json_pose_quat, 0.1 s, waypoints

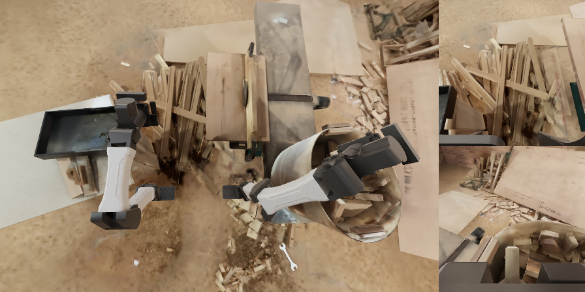R 147 -496 466, 37 -82 -43, -91 -41 0, 14. L 340 222 221, 73 -1 -68, 0 -100 1, 73. Camera 51 -23 972, 20 -9 -97, -2 -100 9
{"right": {"position": [0.147, -0.496, 0.466], "rotation": [0.288, 0.712, -0.458, 0.447], "gripper": 0.014}, "left": {"position": [0.340, 0.222, 0.221], "rotation": [0.004, 0.917, 0.003, 0.398], "gripper": 0.073}}

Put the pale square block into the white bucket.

{"right": {"position": [0.157, -0.522, 0.385], "rotation": [0.201, 0.795, -0.450, 0.354], "gripper": 0.000}, "left": {"rotation": [0.004, 0.918, 0.003, 0.397]}}
